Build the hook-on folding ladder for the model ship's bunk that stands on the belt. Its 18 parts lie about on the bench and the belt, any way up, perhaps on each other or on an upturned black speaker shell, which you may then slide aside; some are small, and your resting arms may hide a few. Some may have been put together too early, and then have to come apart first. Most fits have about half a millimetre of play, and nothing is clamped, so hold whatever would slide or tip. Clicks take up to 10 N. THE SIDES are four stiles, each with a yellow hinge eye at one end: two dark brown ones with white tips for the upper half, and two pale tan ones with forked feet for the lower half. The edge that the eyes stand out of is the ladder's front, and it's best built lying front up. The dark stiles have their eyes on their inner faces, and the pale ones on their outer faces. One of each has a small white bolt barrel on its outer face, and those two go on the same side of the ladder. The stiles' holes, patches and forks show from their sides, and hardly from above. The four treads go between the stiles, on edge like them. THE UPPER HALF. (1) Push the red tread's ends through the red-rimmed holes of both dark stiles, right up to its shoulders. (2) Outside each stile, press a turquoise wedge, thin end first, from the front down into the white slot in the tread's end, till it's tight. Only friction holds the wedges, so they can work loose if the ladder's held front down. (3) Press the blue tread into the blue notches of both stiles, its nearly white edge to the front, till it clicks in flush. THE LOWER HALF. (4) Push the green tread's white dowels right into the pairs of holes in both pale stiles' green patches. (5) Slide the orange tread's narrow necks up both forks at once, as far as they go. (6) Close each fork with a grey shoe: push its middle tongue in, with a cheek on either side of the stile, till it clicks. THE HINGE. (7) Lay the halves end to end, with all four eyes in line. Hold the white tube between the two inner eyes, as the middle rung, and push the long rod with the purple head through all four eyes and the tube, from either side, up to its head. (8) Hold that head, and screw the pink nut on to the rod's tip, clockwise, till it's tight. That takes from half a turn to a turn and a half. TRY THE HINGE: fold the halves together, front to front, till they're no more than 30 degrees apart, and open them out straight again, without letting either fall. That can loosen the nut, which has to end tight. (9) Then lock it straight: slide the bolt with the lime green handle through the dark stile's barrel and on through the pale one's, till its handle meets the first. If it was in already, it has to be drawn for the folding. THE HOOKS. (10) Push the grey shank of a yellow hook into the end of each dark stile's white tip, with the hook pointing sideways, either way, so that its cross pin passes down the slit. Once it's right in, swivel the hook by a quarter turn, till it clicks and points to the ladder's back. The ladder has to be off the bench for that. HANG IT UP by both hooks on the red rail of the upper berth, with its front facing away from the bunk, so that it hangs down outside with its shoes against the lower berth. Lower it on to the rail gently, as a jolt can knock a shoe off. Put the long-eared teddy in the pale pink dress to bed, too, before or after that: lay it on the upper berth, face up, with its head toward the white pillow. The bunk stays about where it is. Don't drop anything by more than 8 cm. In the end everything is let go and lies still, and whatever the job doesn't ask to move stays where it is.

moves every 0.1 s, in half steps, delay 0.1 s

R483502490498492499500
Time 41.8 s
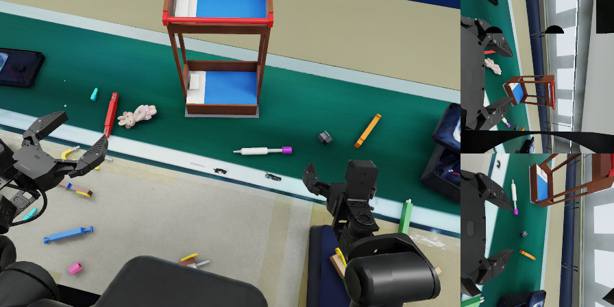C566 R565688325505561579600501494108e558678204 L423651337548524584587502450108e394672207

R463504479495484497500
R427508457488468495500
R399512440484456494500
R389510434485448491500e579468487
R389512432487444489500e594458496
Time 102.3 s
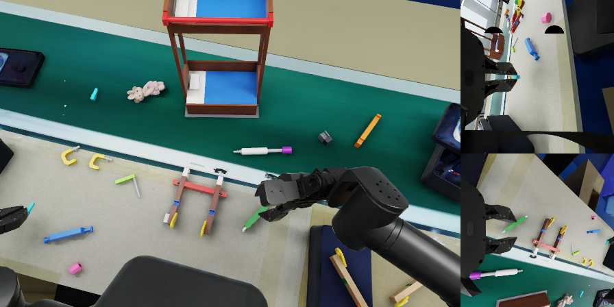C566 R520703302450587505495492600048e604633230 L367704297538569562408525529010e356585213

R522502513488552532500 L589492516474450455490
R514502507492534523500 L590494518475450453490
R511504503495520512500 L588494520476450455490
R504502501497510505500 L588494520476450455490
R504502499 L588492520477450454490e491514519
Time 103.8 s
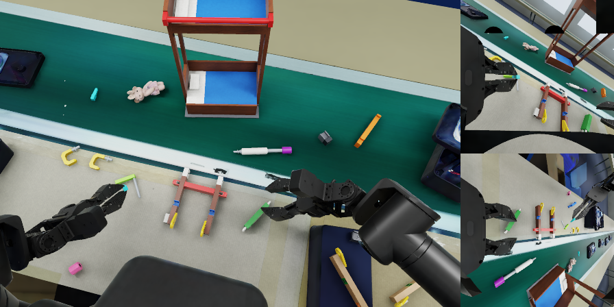C566 R523704303438577515524500597049e607633220 L430700311529567568547552428010e350608232

L590490520479450452490
L588492520479450454490e513538641
L585496517478448456490e532514682
L584504511475448459490
L576516505478456464490
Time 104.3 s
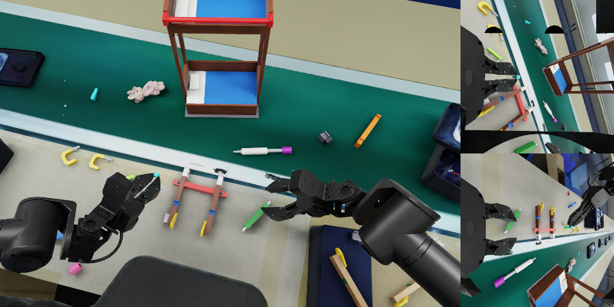C566 R523704303439577515524500597049e607633220 L450696317525568569588514455010e353619258

L565524501482464470490e588530638
L533536493486480485490e557524576
L510540491494496500490
L498528494
L501510496
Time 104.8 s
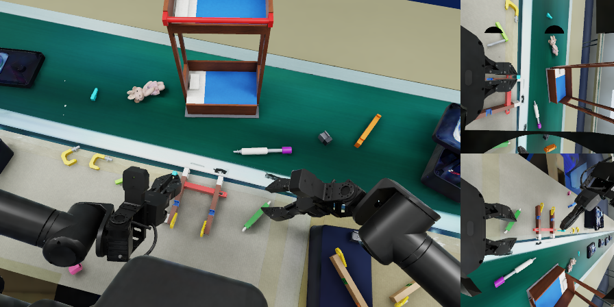C566 R523704303439577515524500597049e607633220 L460702318521571567597494475010e367624284

L501504496
L501504496
L501504496
L501504496
L501504498
L499502498
hold
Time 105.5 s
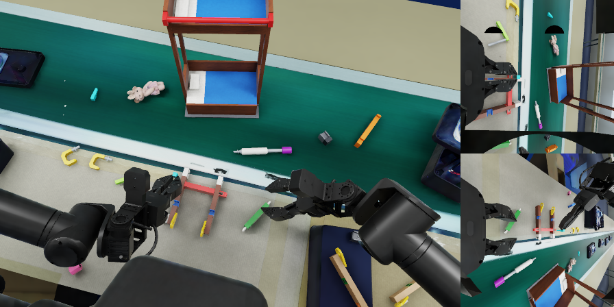C566 R523704303439577515524500597049e607633220 L461702318521571567597494475010e368625284

hold
hold
L499504496503502497490
L498506492505502495490
L492516492
L495518497
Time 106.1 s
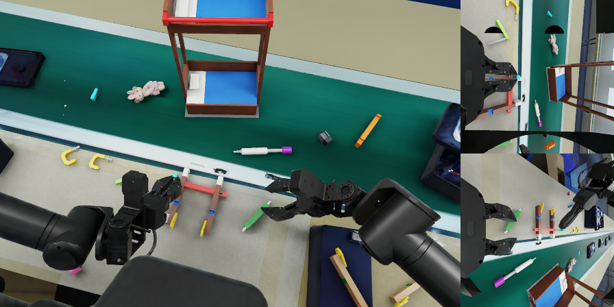C566 R523704303439577515524500597049e607633220 L461702317524569568596493474010e367626283

L498516499
L501514498
L501510498
L499508498
L500508500
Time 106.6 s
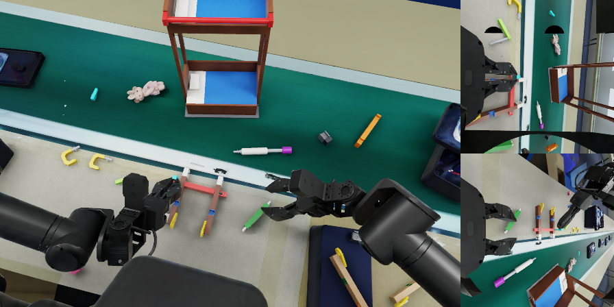C566 R523704303439577515524500597050e607633220 L460705317523569568596493475010e368627284

L502508499
L502508499
L502508499
L502508499
L502508499
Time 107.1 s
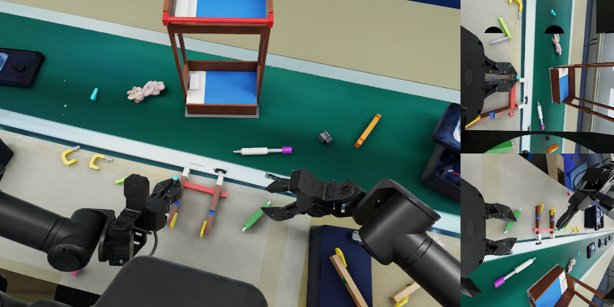C566 R523704303439577515524500597049e607633220 L460708317523569568596493474010e369628284

L502506499
hold
Le496504493
Le496504493
hold
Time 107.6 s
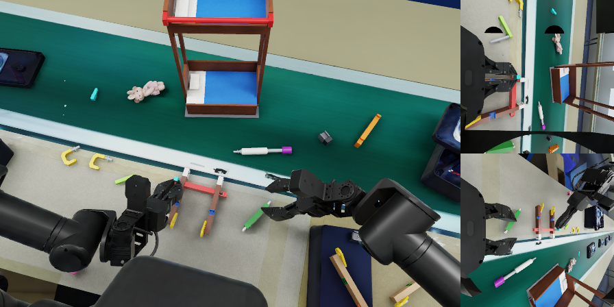C566 R523704303439577515524500597049e607633220 L460708317523569568596493474010e369629284

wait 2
L500502500
L500504500
L500508500
L502508501
L502504499500500500514
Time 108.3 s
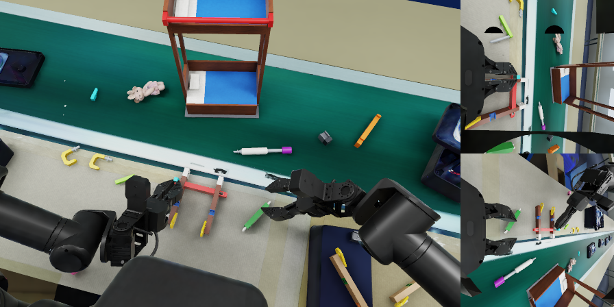C566 R523704303439577515524500597049e607633220 L461709317524569568596493474010e369630284

L500502500500500500510
L499502498500500500507
hold
L502496516499500498500
L505486534499498496500
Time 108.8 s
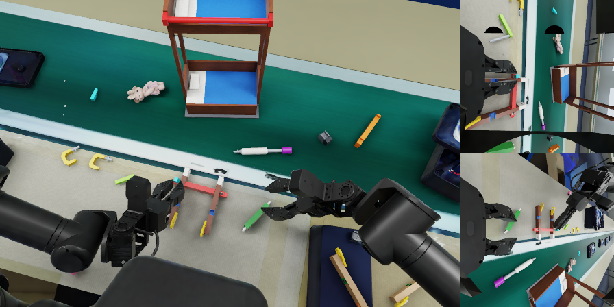C566 R523704303439577515524500597049e607633220 L461710317525569568596491474019e369630284

L501486529499498498481
L504490514501500498481
L501498502502500499488
L501500502500500500490
L498504499498500501490
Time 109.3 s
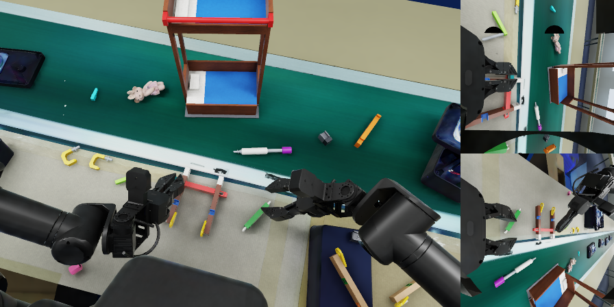C566 R523704303439577515524500597049e607633220 L461708321525569568596490475011e369628284

L497506497500500500490
L495510495499500502490
L492514494
L495514495
L495512495
L498508499e496506493
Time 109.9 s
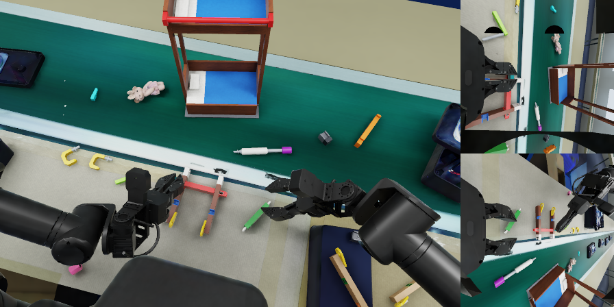C566 R523704303439577515524500597050e607633220 L461708321525569568596490475011e369628284

L500504500500500500490
L499504498500500500514
L498506499498500501514
L498506499498500501512
L498500501500500500505
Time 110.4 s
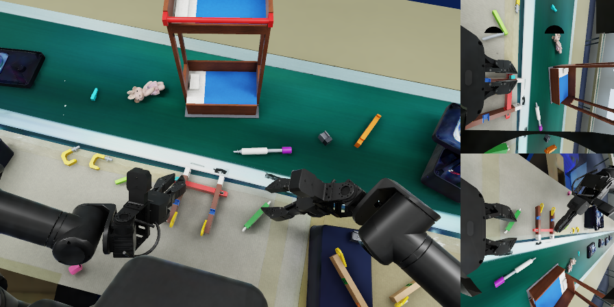C566 R523704303438577515524500597050e607633220 L461709321525569568596490475022e368629283

hold
hold
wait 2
L496488486
L491476475
L475462478500498500500
